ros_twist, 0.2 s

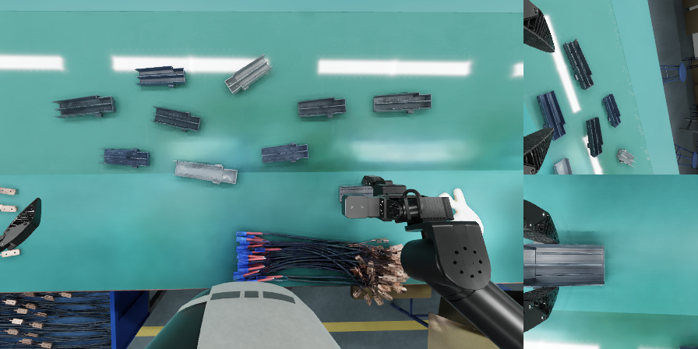R 210 -332 18, 0 0 -100, 100 0 0, 53. L 261 448 224, 74 -30 -60, -38 -92 -2, 92. Camera 304 -24 725, -5 -2 -100, -1 -100 2

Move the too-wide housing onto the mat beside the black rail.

right_twist: {linear: {x: 0.002, y: 0.003, z: 0.001}, angular: {x: 0.00, y: 0.00, z: 0.00}}
right_gripper: {position: 0.092}
left_twist: {linear: {x: 0.000, y: 0.000, z: 0.000}, angular: {x: 0.00, y: 0.00, z: 0.00}}
left_gripper: {position: 0.092}
